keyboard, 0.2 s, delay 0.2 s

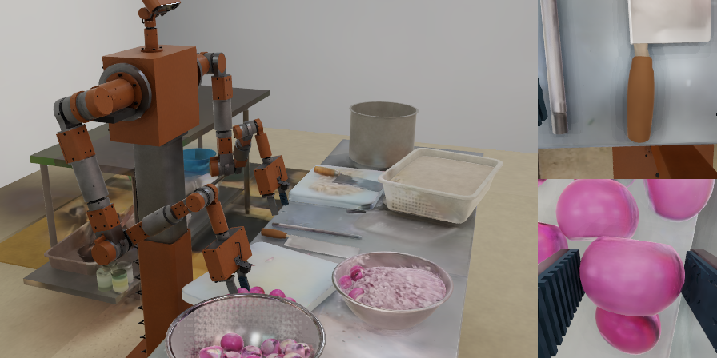R -77 864 1476, 27 95 -12, -42 0 -91, 49. L 37 818 1968, 25 96 -11, -37 -1 -93, 87. Camera 933, 0 34 94, 100 0 0

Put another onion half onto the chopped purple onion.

R> d41 r25 s1 k2 q4 l6 x43
